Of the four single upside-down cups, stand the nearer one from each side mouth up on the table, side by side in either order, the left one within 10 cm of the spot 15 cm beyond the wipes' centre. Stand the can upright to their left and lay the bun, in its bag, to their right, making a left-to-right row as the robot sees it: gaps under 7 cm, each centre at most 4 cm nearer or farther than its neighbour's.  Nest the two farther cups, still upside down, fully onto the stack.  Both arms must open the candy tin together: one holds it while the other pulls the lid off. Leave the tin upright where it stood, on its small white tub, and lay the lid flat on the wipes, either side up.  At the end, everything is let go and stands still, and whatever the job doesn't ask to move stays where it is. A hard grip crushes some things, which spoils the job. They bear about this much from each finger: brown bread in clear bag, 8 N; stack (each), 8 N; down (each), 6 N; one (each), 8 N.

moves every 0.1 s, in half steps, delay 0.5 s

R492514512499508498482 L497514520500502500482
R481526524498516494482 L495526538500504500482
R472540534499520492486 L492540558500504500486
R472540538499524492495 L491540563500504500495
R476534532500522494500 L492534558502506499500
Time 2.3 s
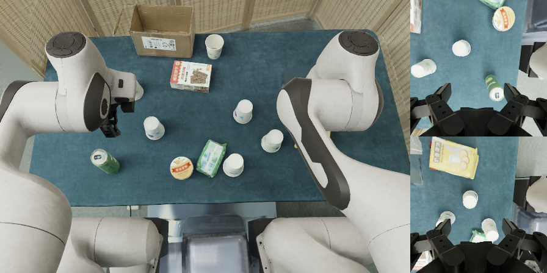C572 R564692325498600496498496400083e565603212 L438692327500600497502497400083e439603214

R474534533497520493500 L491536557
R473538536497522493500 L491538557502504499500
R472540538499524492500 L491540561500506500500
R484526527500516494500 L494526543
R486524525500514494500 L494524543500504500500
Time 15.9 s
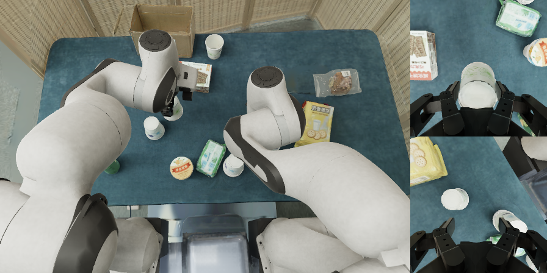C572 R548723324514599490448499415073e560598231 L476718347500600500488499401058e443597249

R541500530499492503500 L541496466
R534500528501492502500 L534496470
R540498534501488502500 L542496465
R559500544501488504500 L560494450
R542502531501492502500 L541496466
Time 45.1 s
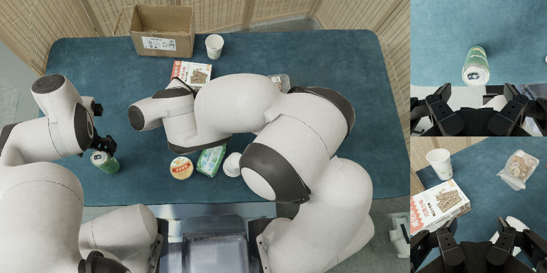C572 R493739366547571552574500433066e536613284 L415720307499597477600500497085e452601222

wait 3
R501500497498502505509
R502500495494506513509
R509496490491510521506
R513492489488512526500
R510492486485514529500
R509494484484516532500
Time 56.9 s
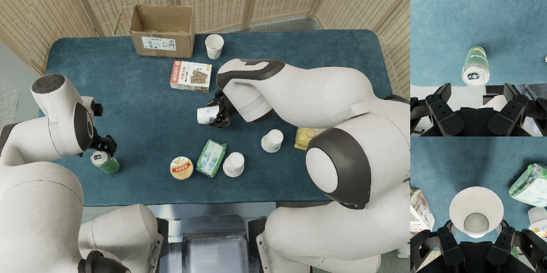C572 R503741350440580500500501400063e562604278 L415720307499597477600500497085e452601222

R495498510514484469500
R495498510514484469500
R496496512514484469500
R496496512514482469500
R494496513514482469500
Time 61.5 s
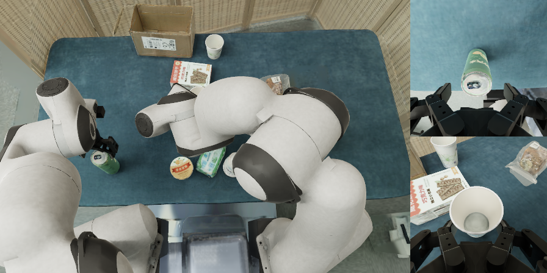C572 R492748365541574554581499441063e534615285 L415729308500597477600500497085e449599230

L498502501500500500460
R500502500502500499521 L498500501500500500461
R500500500502500499521 L498500501500500500470
R500500500500500500518 L498500501500500500479
R500498500500500500509 L498500501500500500488
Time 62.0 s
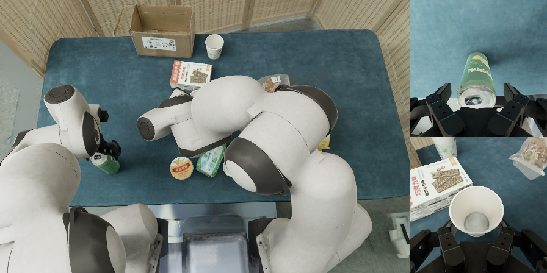C572 R492753365541573554581499441063e531618288 L415735308500597477600500497076e446597236

R494476489 L500500500500502500488
R486456480 L500500500500502500488
R483434472
R486432469
R489440470
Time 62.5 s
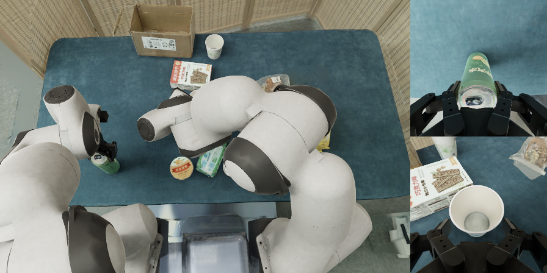C572 R492753365541573555581499441085e532617287 L415735308500597477600500497053e446597236

R524440468496516508500 L504476505
R559438463495528515500 L511454511
R575446468494528517500 L524444525500512500490
R564460470496524517500 L533456532500522500490
R546476474496520512500 L533476531498520501490
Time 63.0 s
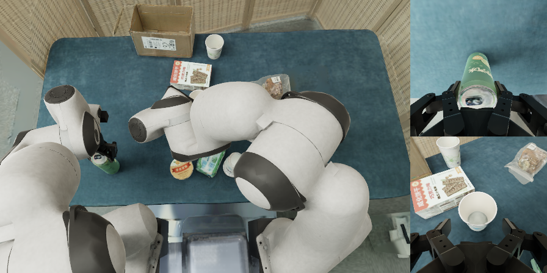C572 R488739360540573555581500441085e536611279 L415735308499597477600500496053e447597235

R549476477496522512500 L532488533500524500490
R557474475496528517500 L536492540499532498490
R545482479496520512500 L531498531500522500490
R542492480497518514500 L530498534498524501490
R545500477496528518500 L532496541500534500490
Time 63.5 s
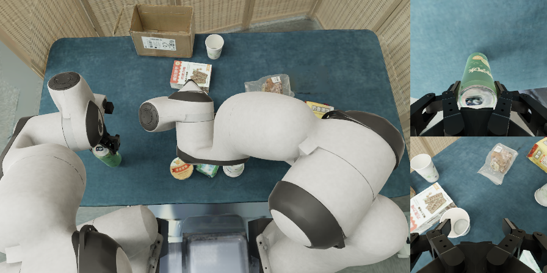C572 R503727352542580543564507424085e547602266 L420726314496597478599501484053e448598232

R559498476495532521500 L549496552500538500490
R556496477494532519500 L547498551500538500490
R548504474494532519482 L541498547500538500490
R550506475495532521482 L540496549500536500490
R553504476495532521486 L544496550500536500490
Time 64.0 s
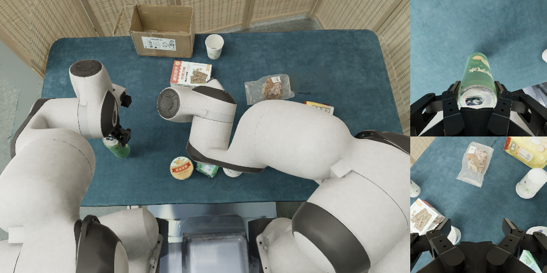C572 R517723347538588529540513409085e555598256 L430725324490597479589500455053e446597239

R552502474495530521495 L545498552500538500490
R549502477494530519500 L544498550501538502490
R551504477495532521500 L544496550501538502490
R550504475495532521500 L544494550500538500490
R549502477497530520500 L542496550500538500490
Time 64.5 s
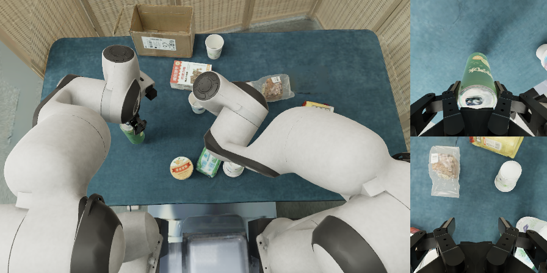C572 R530724342529594516511513401066e561597249 L440726336484597484570499429053e445597247

R550502475496530518500 L540496549500538500490
R549504477495532521500 L544498550500538500490
R551516477496526518500 L538496546500532500490
R546526481497520514500 L532496539501526502490
R538528482499516509500 L524496530501522502490
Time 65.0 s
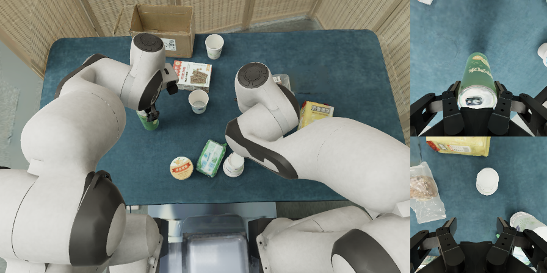C572 R544725336513599505475508403066e567597241 L453726350479597491536499407053e445598258

R518516491500508506500 L514496516501512502490
R513516495 L512502515500506500490
R511520494 L513506517500504500490
R514524493 L517508522502506499490
R513520495 L514504516
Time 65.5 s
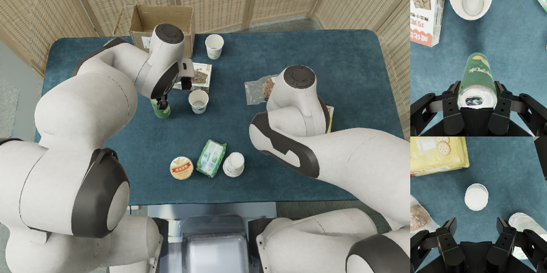C572 R556729331501600500456501410066e571597238 L462726359477597497512499401053e445599266

R509514497 L509500512
R509514497 L508500510501502502490
R509514497 L509502512
R509514497 L510502509501504502490
R509512497 L508500510
